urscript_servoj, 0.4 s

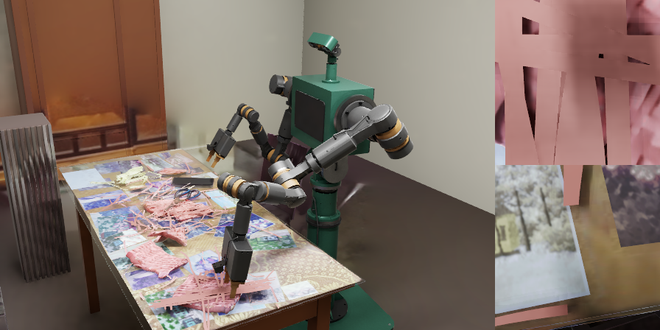R joints 104 -82 67 134 -1 -114 -156, 352 -429 50, 54 -2 -84, -1 -100 2, 72. L joints -143 -105 56 -75 33 106 34, 576 528 37, 18 -1 -98, -10 -99 0, 68. Camera 942 1679 832, -32 -88 -34, -94 34 0
servoj([1.8137, -1.4295, 1.1680, 2.3374, -0.0254, -1.9896, -2.7277]) # right
rq_move(0) # right
servoj([-2.5037, -1.8257, 0.9742, -1.3031, 0.5734, 1.8434, 0.5941]) # left
rq_move(14) # left

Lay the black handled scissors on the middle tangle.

servoj([-2.5336, -1.8279, 0.9845, -1.3171, 0.5870, 1.8862, 0.5958]) # left
